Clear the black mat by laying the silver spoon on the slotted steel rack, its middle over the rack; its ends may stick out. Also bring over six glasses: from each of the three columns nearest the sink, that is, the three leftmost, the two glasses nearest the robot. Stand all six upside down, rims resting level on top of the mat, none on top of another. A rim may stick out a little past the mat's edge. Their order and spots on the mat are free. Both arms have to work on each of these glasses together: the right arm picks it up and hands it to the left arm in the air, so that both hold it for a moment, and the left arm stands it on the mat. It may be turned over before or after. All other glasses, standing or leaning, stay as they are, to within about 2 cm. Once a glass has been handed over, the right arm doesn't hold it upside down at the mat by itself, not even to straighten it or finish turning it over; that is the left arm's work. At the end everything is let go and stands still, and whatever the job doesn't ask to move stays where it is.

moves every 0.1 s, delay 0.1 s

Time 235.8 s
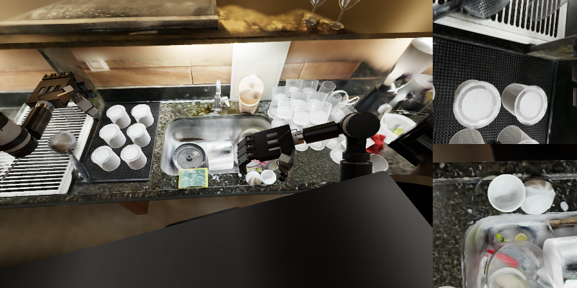C557 R552664324541591492569463437114e603640275 L375638381515599498427512567101e328590267 E486557

R500510499
R500512500
R501509499
R501510499
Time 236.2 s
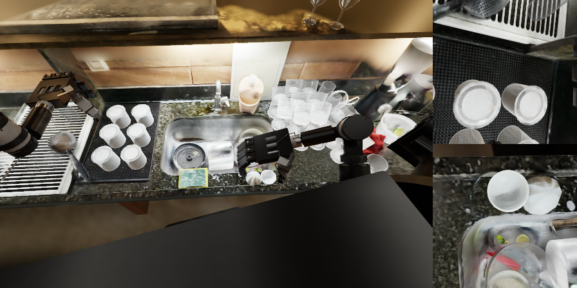C557 R552668324541591492569463437114e603640273 L375638381515599498427512567101e328590267 E486557

R500513500
R500509500
R500509499
R501512499e507499494
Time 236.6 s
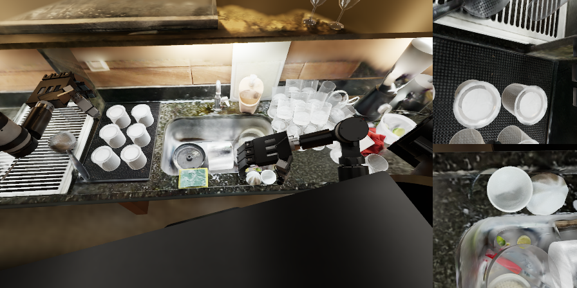C557 R552673324541591492569463437114e604640271 L375638381515599498427512567101e328590267 E486557

R501510500e507499496
R501510500
R501512500
R500509500
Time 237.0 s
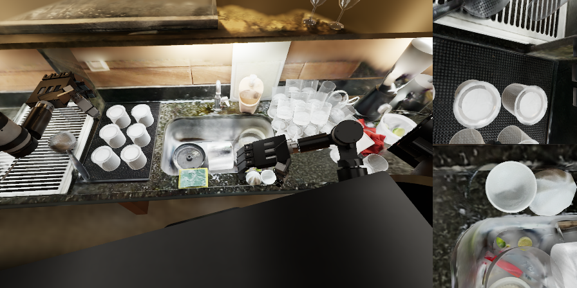C557 R552678324541591492569463437114e606640269 L375638381515599498427512567101e328590267 E486557

R503503500
R506501500
R507500499
R508500500
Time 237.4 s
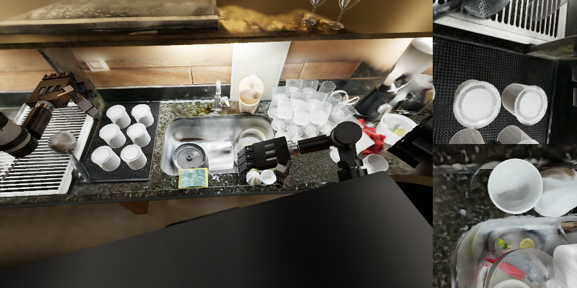C557 R554679324541591492569463437114e606639268 L375638381515599498427512567101e328590267 E486557

R508500500
R508500500
R504500500
hold
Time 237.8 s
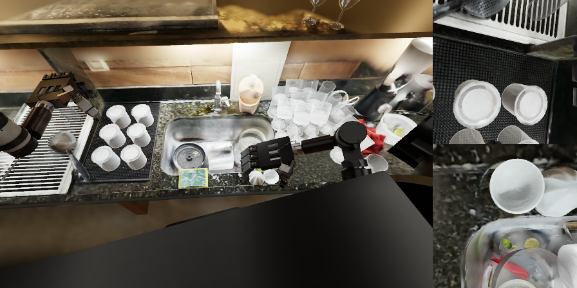C557 R557680324541591492569463437114e608639268 L375638381515599498427512567101e328590267 E486557

hold
hold
R496496500
R492493500
R492484500
